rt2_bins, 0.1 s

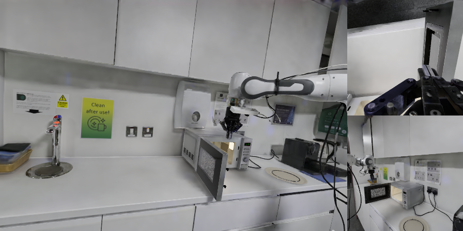R 500 245 314, 4 0 -100, 33 94 1, 0. Camera -113 967 491, 86 -51 -10, -50 -86 11

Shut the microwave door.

0 133 143 125 128 128 134 255
